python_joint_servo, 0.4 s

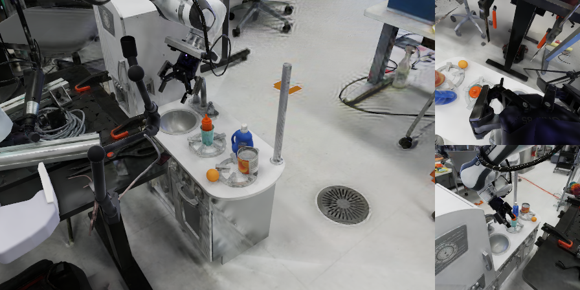R joints 9 82 5 -49 -8 88 -14, 537 107 164, -67 -19 -72, -43 88 17, 87. Camera 85 -890 865, 41 65 -64, 84 -54 0
arm.servo_j([0.165, 1.429, 0.091, -0.860, -0.145, 1.531, -0.248])
arm.gripper.move(0.087)

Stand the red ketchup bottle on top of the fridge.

arm.servo_j([0.099, 1.214, 0.082, -1.233, -0.136, 1.874, -0.170])
arm.gripper.move(0.080)
